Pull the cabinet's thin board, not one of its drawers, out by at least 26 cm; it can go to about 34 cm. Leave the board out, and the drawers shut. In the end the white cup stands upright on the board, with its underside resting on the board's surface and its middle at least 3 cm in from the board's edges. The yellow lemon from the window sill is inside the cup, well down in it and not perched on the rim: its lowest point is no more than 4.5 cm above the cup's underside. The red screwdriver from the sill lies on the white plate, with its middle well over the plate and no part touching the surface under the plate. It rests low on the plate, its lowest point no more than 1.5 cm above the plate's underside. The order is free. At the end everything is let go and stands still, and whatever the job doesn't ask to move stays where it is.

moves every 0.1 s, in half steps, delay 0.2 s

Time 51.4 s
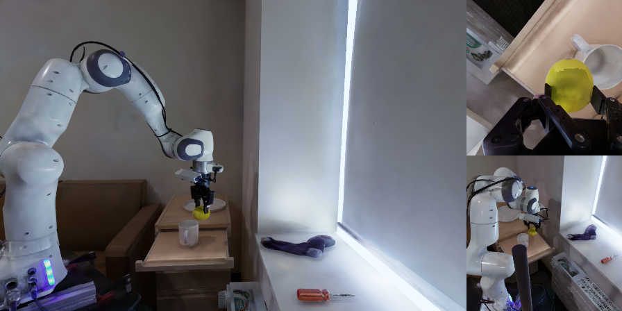C507 R464599519496600500430497572057e395466454

R459488520500502491490
R463488515500502491490
R468488513500502491490
R473488508500502491490
R478488505500502491490
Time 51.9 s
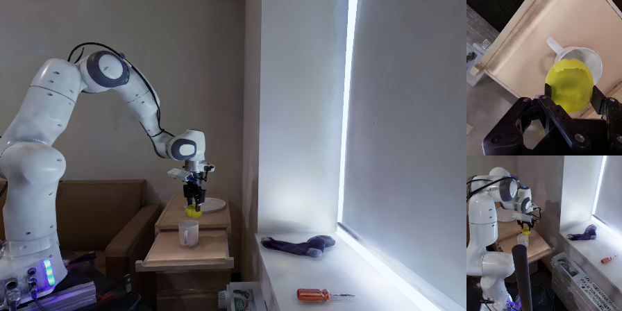C507 R455600526496600500430497572056e392466456

R481488503500502491490
R483488502500502491490
R483488502499502489490
R483488502499502489490
R487488500500502491490
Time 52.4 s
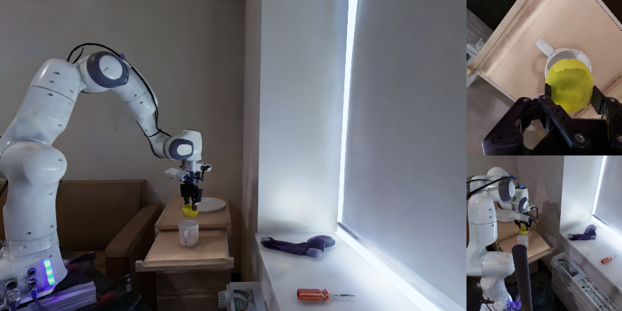C507 R451600529496600500430497572056e391466457

R491488496500502491490
R496488493500502491490
R498488492500502491490
R498488492500502491490
R498488492500502491490
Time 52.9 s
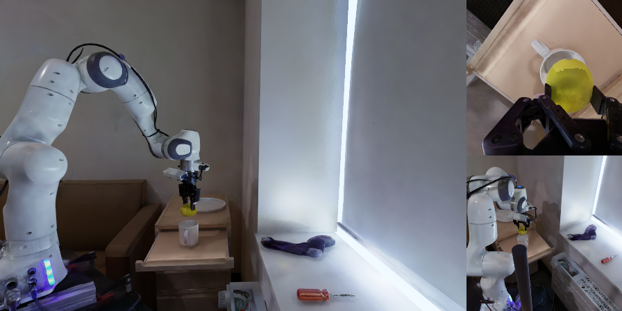C507 R449600530496600500430497572056e390465457

R495488491501502493490
R495490491
R496492493
R502496495
R505500497
